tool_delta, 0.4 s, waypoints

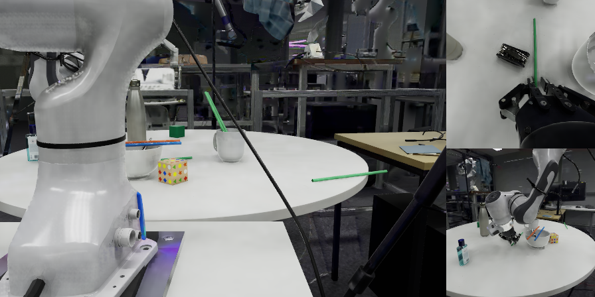R -319 245 1090, 54 82 20, 34 0 -94, 26. Camera 262, 0 19 98, 100 0 0

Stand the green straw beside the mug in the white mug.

R500500500500500500482
